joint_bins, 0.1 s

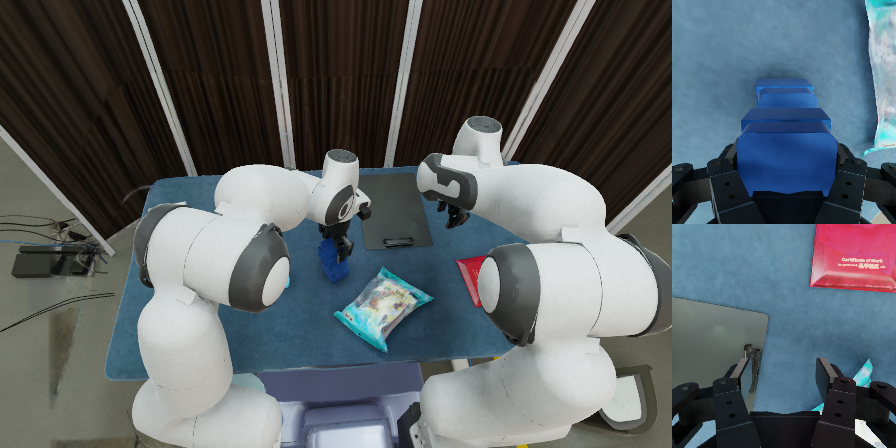R joints -3 -1 -1 -133 0 132 27, 504 -290 209, 0 0 -100, -97 -24 0, 50. L joints -12 16 -14 -125 3 129 -16, 454 21 117, -19 6 -98, -83 -54 13, 59. Camera -118 39 1098, 56 -2 -83, -3 -100 1

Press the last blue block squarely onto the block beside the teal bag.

128 128 128 128 128 128 128 151 128 128 128 128 128 128 128 56
